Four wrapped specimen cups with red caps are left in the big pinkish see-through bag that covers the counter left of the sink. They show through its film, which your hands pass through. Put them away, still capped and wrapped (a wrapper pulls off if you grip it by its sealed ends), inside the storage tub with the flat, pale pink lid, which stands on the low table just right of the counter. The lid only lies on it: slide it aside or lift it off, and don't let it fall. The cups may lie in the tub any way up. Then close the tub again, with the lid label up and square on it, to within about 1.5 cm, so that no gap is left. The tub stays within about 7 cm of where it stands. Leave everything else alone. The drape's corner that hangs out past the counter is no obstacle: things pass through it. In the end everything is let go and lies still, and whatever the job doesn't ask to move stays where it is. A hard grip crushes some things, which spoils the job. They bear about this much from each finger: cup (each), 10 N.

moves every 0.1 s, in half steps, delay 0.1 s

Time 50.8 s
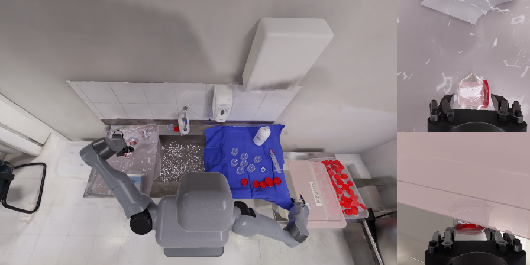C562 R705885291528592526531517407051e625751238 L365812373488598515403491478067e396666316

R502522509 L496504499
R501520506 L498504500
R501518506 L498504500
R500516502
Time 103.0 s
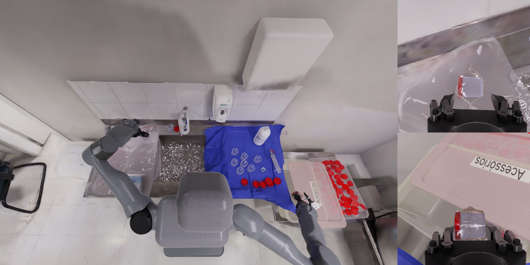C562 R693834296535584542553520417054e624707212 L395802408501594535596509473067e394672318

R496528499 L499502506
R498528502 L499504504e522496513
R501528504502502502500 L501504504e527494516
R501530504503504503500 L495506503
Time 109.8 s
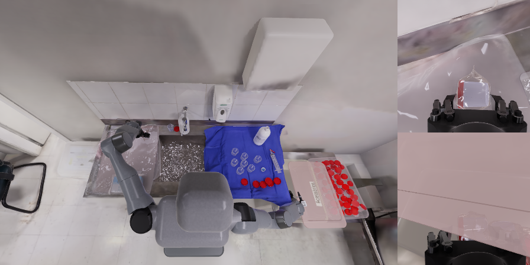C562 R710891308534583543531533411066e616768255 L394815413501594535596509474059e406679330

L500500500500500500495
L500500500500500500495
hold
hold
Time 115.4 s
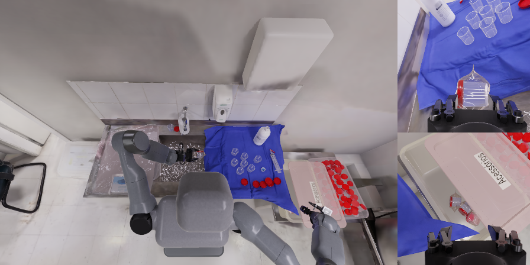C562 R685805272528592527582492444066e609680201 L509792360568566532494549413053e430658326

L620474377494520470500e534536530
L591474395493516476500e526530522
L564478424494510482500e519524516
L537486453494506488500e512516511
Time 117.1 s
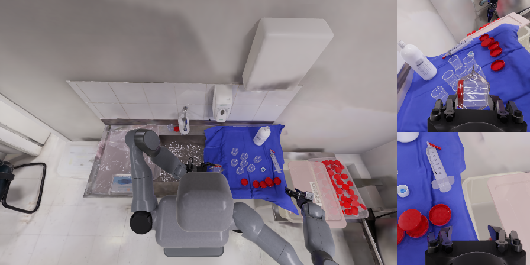C562 R661802312511581558599494490066e614688204 L535786333585549518493546412053e438666332

R246442665539406499500e534546530
R225434623540402497500e534544532
R218428579540400495500e533542534
R229432530536402494500e531540538
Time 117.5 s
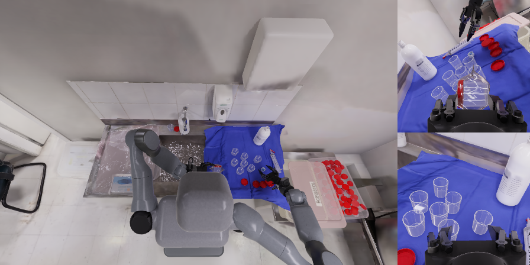C562 R610790341467562571583484553066e621696209 L535786333585549518493546412053e438666332

R255442488533406491500e529536537
R290452459531412490500e525532536
R331464442527424490500e522528531
R372478441521438490500e517520526
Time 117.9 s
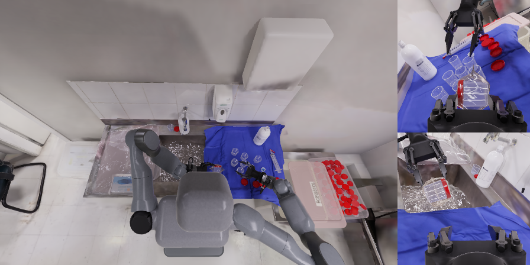C562 R564780336430552550534462586066e626703215 L535786333585549518493546412053e438666332

R411486449516454493500e512516521
R448492468509472496500e507510514
R477498485502488498500e503504507
R491498496
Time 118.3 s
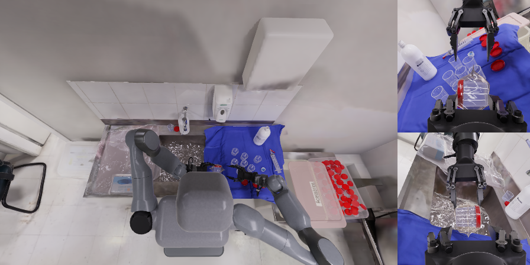C562 R550778328421551534508453588066e628706219 L535786333585549518493546412053e438666332

R497500497
R497500497
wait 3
R475514511e511504523
R434540528e530512568
R418544527e533514581
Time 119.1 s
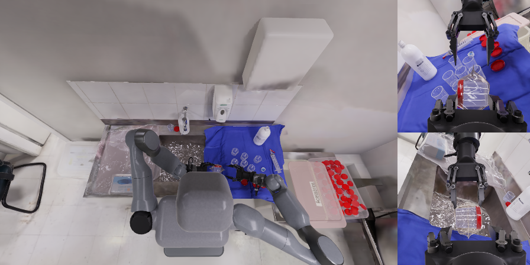C562 R546780330422552534507453588066e629706222 L535786333585549518493546412053e438666332

R445522506e518508549
R480506498
hold
hold
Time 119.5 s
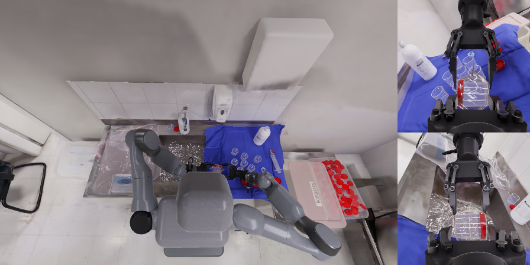C562 R538784332421551533506453588066e633708231 L535786333585549518493546412053e438666332

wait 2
R500500500500500500495
R502500502500500500495
R502500502500500500495
R502500500500500500495
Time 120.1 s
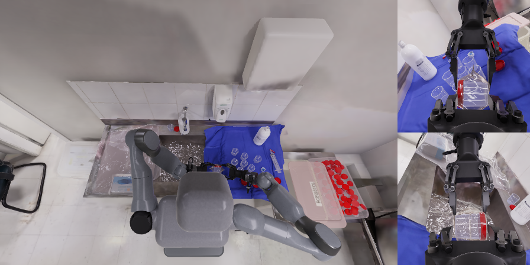C562 R538784332421551533506453588062e633708231 L535786333585549518493546412053e438666332

R502500500500500500495
R502500500500500500495
R502500500500500500495
R500500500500500500495
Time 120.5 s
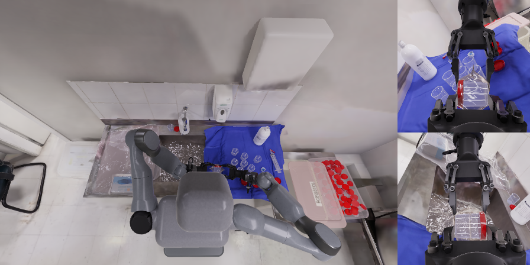C562 R538784332421551533506453588056e633708231 L535786333585549518493546412053e438666332

hold
hold
hold
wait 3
L500500500500500500515
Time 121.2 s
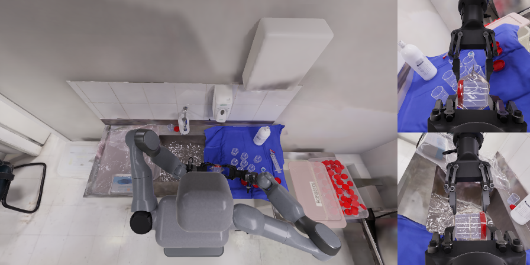C562 R538784332421551533506453588054e633708231 L535786333585549519493546412053e438666332

L500500500500500500515
L500500500500500500511
hold
hold
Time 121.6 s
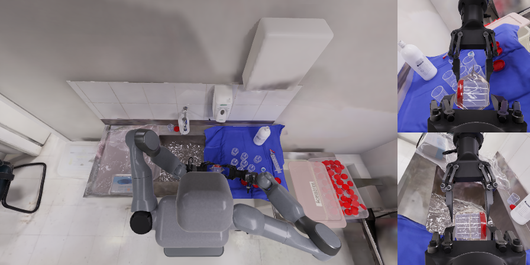C562 R538784332421551533506453588054e633708231 L535786333585549519493546412067e437666332

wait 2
R526480492498502500500 L475480494
R551460481496504499500 L449458491
R567452484486514497500 L444450494e396470460
R568452489475524494500 L450452493e388482459
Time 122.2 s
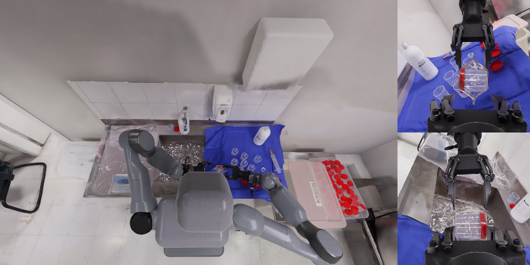C562 R544780329421553532508457590054e630707224 L529781332585549518492546412067e431661328

R566452490472526496500 L462450496
R563454492472526496500 L466452498
R565456494473526494500 L467452501
R563454494475526494500 L469452501e447468443
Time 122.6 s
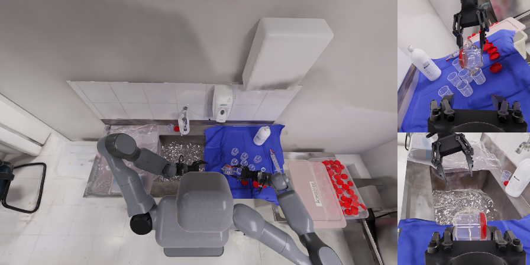C562 R556770327429562533524477594054e625704213 L521772330585549518492546412067e415655319

R565454494474528496500 L469452501e448470441
R567454494474530496500 L469452503
R567454494477530495500 L469452503
R565454494477530495500 L469452501
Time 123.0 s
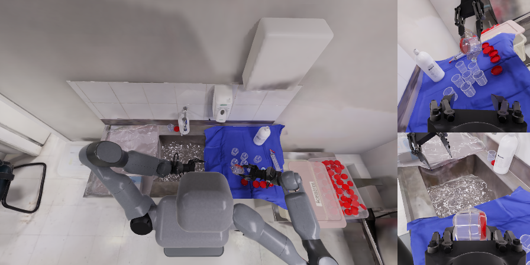C562 R569761326437571533543496590054e622702209 L515763330585549518492546411067e406649306

R563456494480526496500 L471454502
R561458495486520497500 L471456502
R537476498494510499500e489458495 L483472504
R514492501e490464498 L495488505
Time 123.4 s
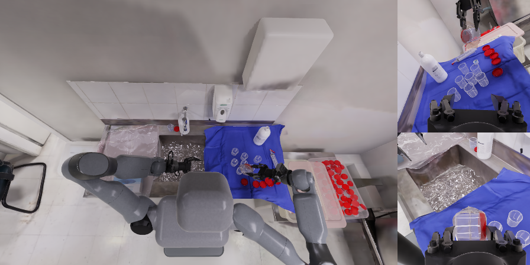C562 R580753325444576534557505582054e620699207 L509755330585549518492546412067e400644294

R505504495
hold
hold
hold
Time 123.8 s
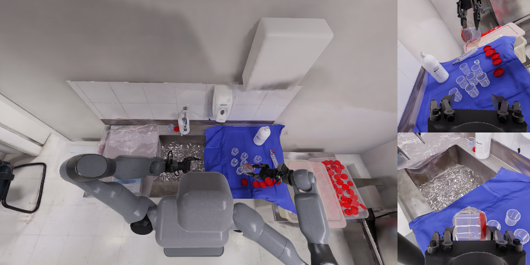C562 R581753325445576534557506582054e619695207 L509754330585549518492546412067e400643293

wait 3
R503500505500504500500e500500500
R516500518501512504500e500502498
R537502537504522509500e500506498
R562506553507532514500e501512496
R585512562507542516500e499516496
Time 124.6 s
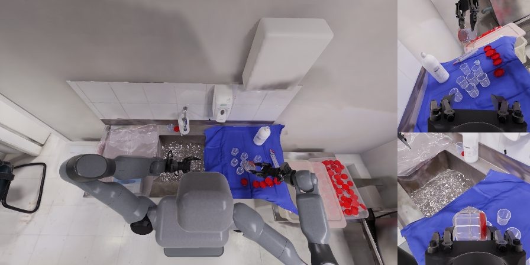C562 R586753330446573542566506575054e619696206 L509754330585549518493546412067e400643292

R611522564506552518500e499520494
R637538557504560519500e499522494
R663558542500566518500e499524494
R682578518496570518500e499526494
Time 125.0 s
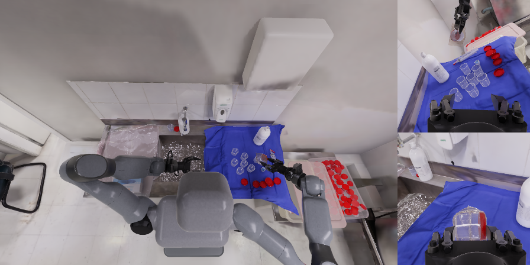C562 R611758343458565564589514544054e619699205 L509754330585549518493546412067e400643292

R694602492490574518500e499526494
R700626458484576517500e499528496
R691644424480574514500e499528496
R673656393475572513500e499526496
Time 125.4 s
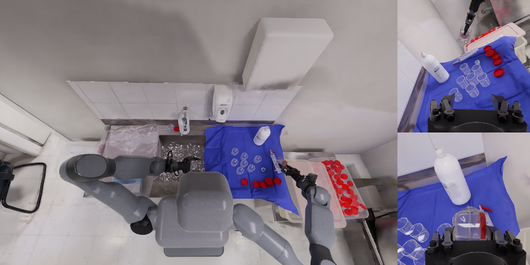C562 R652779340489567573596526491054e619704204 L509754330585549518493546412067e400643292

R655660366471568512500e500526498
R628656348469562511500e500526498
R600648338467556511500e500524498
R571632340469550510500e500522500
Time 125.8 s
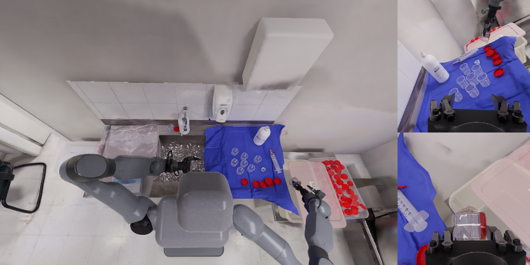C562 R683811312516581556578525442054e619709204 L509754330585549518493546412067e400643292

R549610355472540508500e500518500
R530586376476532507500e500516500
R517560405481524504500e500512500
R506536446489512504500e500508500
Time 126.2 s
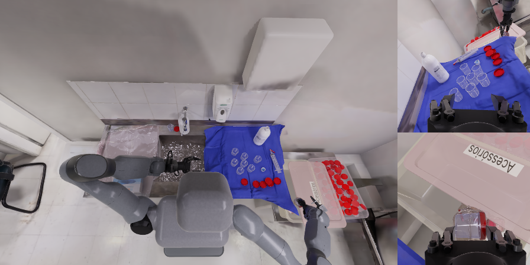C562 R693831283524591534557515419054e619712204 L509754330585549518493546412067e400643292

R500516480e500504500
R498504498
R497502503
hold
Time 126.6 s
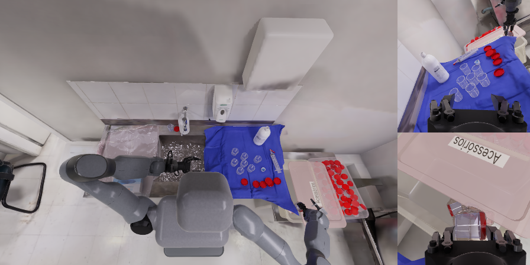C562 R694834279524592530554513417054e619713204 L509754330585549518493546412067e400643292

R497502503
R497502503
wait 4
R498512500
R496524499
R494530501e517484524
R496528501500502500500e522478530
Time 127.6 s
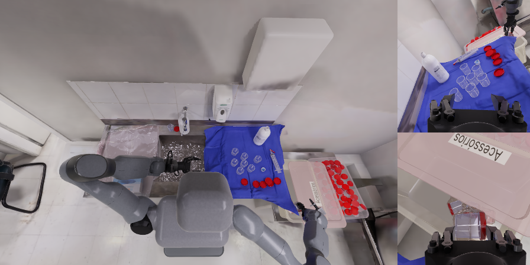C562 R693837279524592531553514417054e620714205 L509754330585549518493546412067e400643292

R493532492
R495532495
R494530499
R495526503e514498521
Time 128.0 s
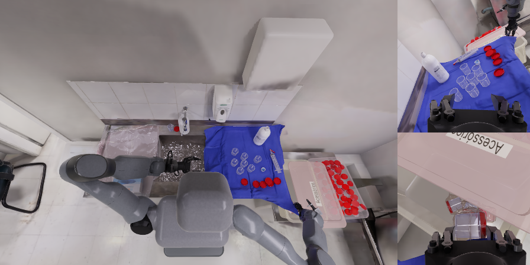C562 R692843279524592530553513416054e623712209 L509754330585549518493546412067e400643292

R499528504502506502500e515498524
R502530500501508504500
R506530501501510504500
R507528506503510505500
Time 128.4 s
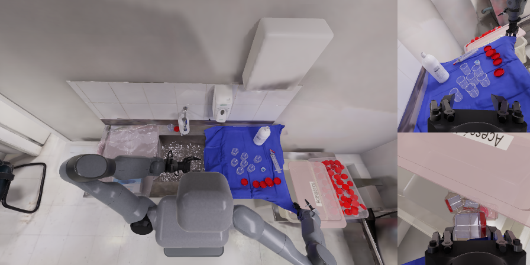C562 R692849279524592530549515414054e625714213 L509754330585549518493546412067e400643292

R507528508503510503500
R507528506503510503500
R505526505501510504500e512512521
R507526506501508504500e513512525
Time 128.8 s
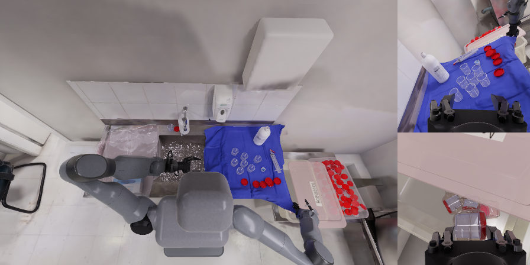C562 R693855280523593530541519411054e626719216 L509754330585549518493546412067e400643292

R507526506502506502500
R507528506502506502500
R507528508502506502500
R506528510501506504500
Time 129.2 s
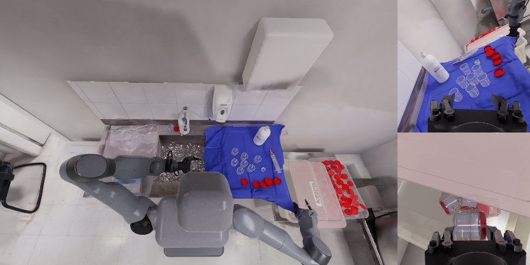C562 R694861280522593529536520409054e628722220 L509754330585549518493546412067e400643292

R507528508501506504500
R508528508502508502500
R506526510502508502500
R505526507e505520524
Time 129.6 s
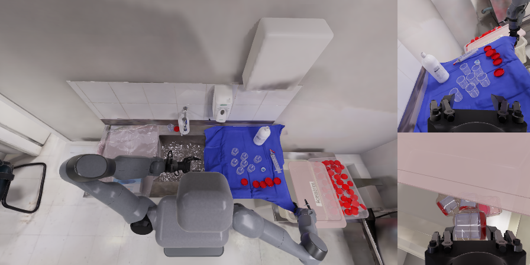C562 R695866281521593529531522407054e629727223 L509754330585549518493546412067e400643292

R507528508502502502500e506520526
R507528506
R507528508500500502500
R504528509
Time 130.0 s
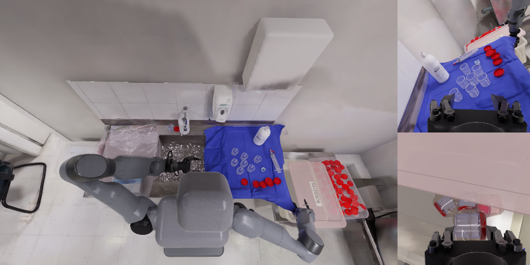C562 R696872282520594529529522407054e629732227 L509754330585549518493546412067e400643292

R507528508502502502500
R505530507
R505530505
R501518504500502502500
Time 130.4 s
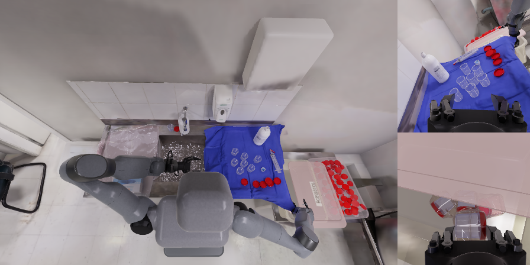C562 R697878283519594529529523407054e628738230 L509754330585549518493546412067e400643292

R499516504
R503518503
R500522502
R500522502
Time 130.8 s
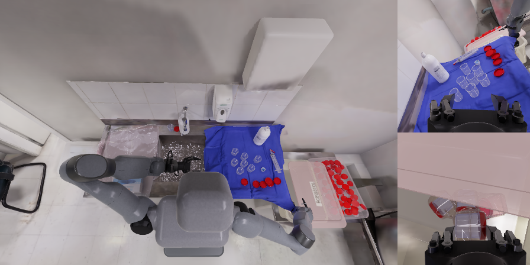C562 R697881284518594528528523407054e627743232 L509754330585549518493546412067e400643292

R500520502
R500516502500500502500
R500514502
R502514502e487526501
